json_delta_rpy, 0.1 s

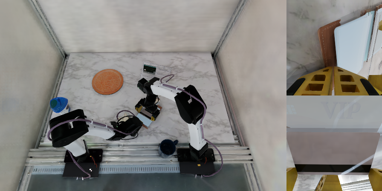R 226 -33 38, -32 20 -92, -55 -83 1, 85. L 181 -2 13, 51 -47 -72, 53 -49 69, 0. Camera -173 -10 954, 51 -1 -86, -1 -100 1

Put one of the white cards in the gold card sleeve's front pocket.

{"right": {"position": {"x": 1.0, "y": -0.9, "z": -0.7}, "rotation": {"roll": -0.2, "pitch": -0.6, "yaw": -0.2}, "grip": 0.89}}
